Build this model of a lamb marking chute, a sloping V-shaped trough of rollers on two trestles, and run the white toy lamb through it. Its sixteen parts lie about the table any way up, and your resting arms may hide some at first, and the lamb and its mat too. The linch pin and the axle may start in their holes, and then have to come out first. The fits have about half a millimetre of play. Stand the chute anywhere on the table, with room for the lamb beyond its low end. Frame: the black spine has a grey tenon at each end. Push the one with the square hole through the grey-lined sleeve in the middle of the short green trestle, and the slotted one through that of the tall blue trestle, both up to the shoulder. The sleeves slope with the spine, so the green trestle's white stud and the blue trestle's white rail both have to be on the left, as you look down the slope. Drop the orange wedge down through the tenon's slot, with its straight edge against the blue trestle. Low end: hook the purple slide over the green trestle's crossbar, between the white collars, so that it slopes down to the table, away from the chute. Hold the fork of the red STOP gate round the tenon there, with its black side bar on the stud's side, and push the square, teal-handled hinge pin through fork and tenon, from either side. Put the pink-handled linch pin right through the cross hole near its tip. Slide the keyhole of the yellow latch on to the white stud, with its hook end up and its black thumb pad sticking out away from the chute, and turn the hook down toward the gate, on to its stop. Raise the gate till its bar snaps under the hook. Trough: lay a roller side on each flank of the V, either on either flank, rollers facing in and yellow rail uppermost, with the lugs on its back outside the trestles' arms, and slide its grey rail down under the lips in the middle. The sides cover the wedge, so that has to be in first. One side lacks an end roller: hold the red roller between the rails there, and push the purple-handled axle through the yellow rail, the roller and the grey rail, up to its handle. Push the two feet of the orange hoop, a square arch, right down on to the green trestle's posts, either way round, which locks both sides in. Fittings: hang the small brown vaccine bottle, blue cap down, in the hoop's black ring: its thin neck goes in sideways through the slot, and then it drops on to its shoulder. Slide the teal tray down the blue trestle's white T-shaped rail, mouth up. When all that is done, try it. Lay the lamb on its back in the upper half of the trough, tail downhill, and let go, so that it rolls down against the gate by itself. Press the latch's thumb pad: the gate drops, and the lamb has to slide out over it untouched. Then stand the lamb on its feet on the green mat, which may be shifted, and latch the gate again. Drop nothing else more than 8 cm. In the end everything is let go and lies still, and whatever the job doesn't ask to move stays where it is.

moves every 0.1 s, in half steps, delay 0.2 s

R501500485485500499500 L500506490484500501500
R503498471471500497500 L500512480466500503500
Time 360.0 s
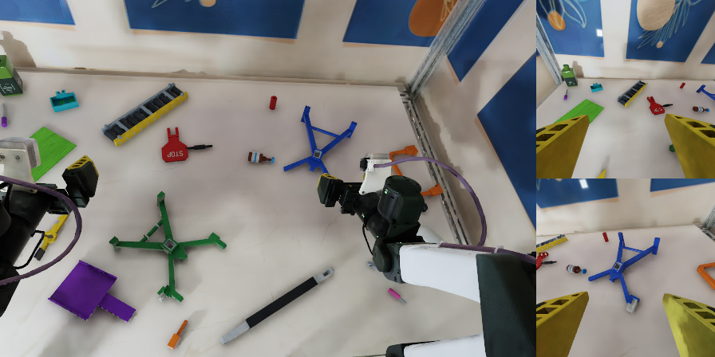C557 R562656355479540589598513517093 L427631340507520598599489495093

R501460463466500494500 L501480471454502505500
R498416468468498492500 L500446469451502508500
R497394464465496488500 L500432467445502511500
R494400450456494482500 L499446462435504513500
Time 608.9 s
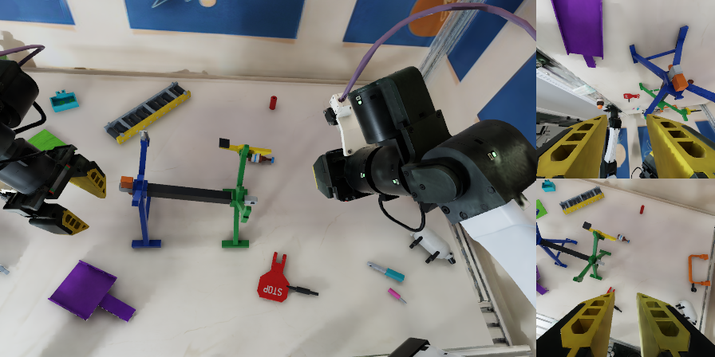C557 R543610326484583553595498532025 L450628311550586491525496597047

R555526491489506496500 L479512465505500536500
R553526488489506496500 L476514470505500536500
R560530484487508498500 L477520468508500539500
R578534483485516499500 L482522461508502543500
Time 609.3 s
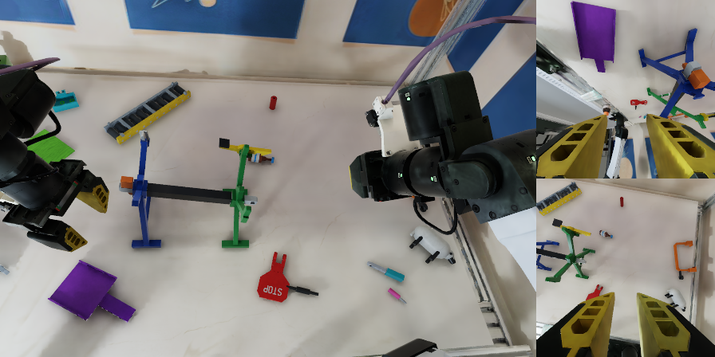C557 R555612325489585552597498523025 L451628305539592491528498596047

R558528485487510498500 L480516471511500537500
R551526478490508500500 L482522479517500535500
R558530475488510500500 L486532480522500539500
R558530473488512500500 L491534483523502536500
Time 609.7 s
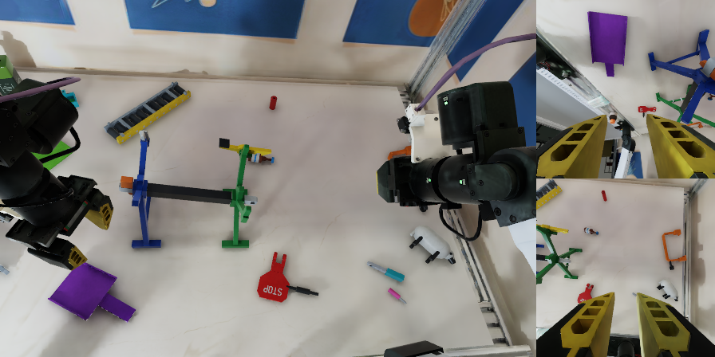C557 R566614324494586551599499513025 L452630299526596490532501595047

R535524481490506500500 L491546487524502532500
R506520489490498502500 L491562487522502528500
R495518493490494502500 L496576480519506527500
R495518493492494502500 L494552499520502521500
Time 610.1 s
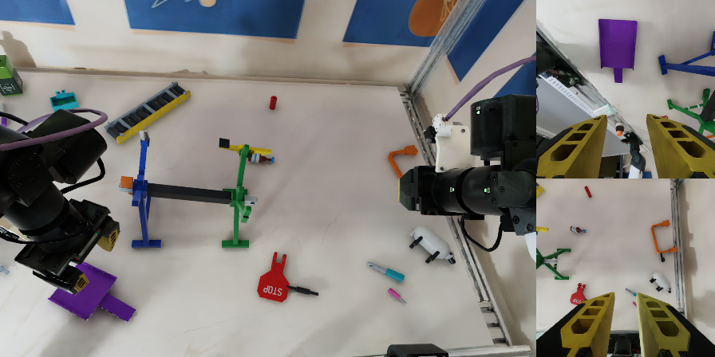C557 R574615321498587550600499505025 L453637291513599491539503592047

R497518494492496500500 L496536519525498512500
R497518494492496500500 L496528533528496507500
R497514496494498501500 L494552522526498507500
R498510498494498501500 L493566516522500510500
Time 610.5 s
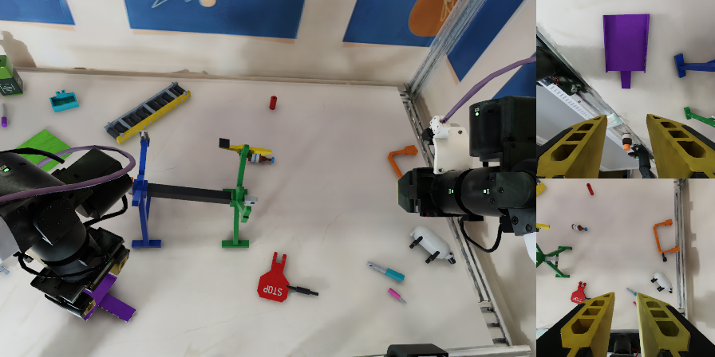C557 R574616321497587549600499506026 L455644288508599492542504591047

R498508498 L492562514522498510500
R500506500 L494552520522498510500
R500504502 L492542522522498508500
R500502502 L490538520520498508500
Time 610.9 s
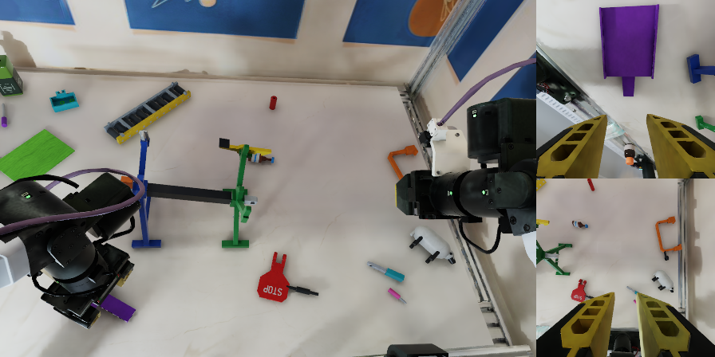C557 R574617320496588547600500508026 L455654285505600493543504590047

R500502502 L489532518518498509500
L489528518518498509500
L489526516518498509500
L487526517516498509500
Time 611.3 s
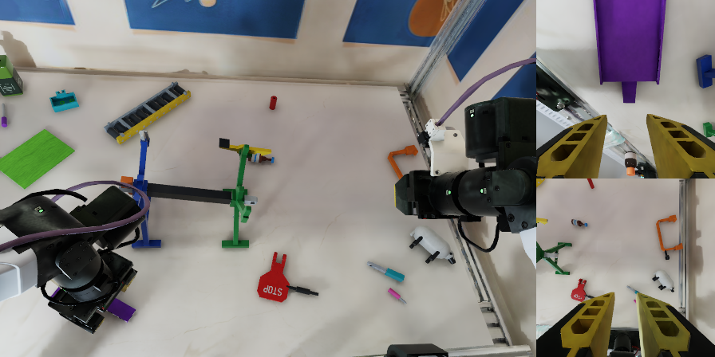C557 R574617320496589546600500508026 L455658285505600494544504590047

L487524515516498509500
L487524517516498509500
L487522515514498510500
L487516517514498510500
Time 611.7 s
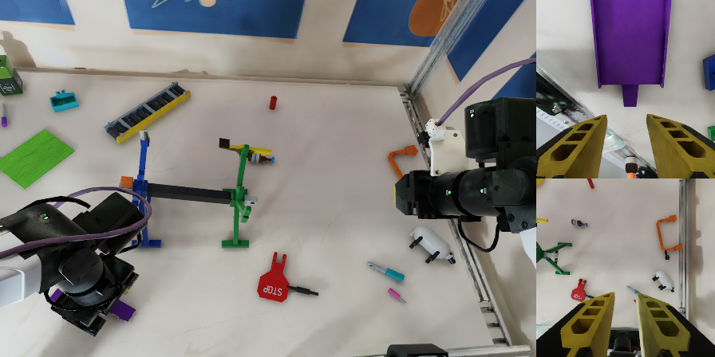C557 R574617320496589546600500508026 L454661284504600494544503590047

L487512519514498510500
L487510517514498510500
L487510515514498510500
L487510515514496510500
